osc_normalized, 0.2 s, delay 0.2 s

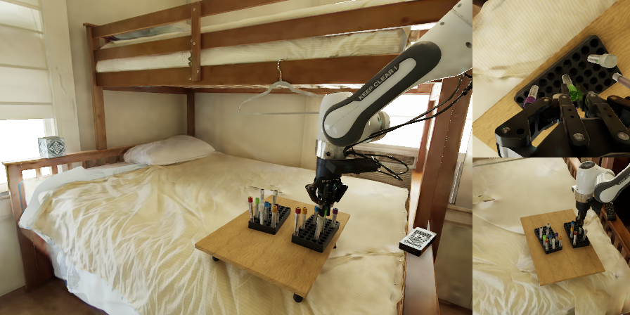R 511 -96 299, -1 2 -100, 47 88 1, 16. Camera 194 599 617, 69 -69 -22, -70 -71 3

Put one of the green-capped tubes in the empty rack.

[0.000, 0.000, 0.000, 0.000, 0.000, 0.000, 1.00]
